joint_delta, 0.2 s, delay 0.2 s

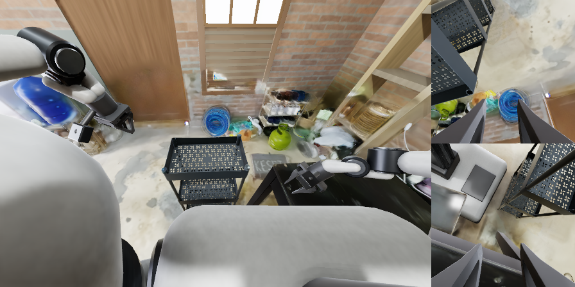R joints -55 92 -84 -115 -5 -30 -42, 282 -230 862, -9 51 -85, 87 45 18, 36. L joints -73 85 -62 -110 -108 -69 19, 404 356 1032, 19 -7 -98, 36 93 0, 31. Torso joints 600. Base. Camera 64 61 1326, 69 -1 -73, 0 -100 2

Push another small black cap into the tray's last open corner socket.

R495555441459334527574502 L500500500500500500500501 B500500500
